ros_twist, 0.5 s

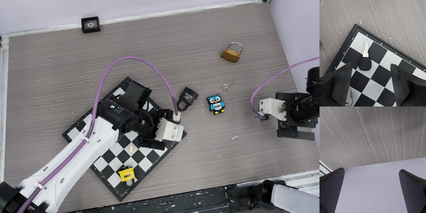R 213 -454 94, -3 -7 -100, 97 -26 -1, 86. L 239 -25 91, -31 -67 -68, -92 40 2, 58. Camera 152 0 755, 26 -4 -96, -16 -99 0

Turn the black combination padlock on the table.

right_twist: {linear: {x: 0.000, y: 0.000, z: 0.000}, angular: {x: 0.00, y: 0.00, z: 0.00}}
right_gripper: {position: 0.087}
left_twist: {linear: {x: 0.017, y: -0.009, z: -0.060}, angular: {x: 0.00, y: -0.01, z: -0.17}}
left_gripper: {position: 0.058}
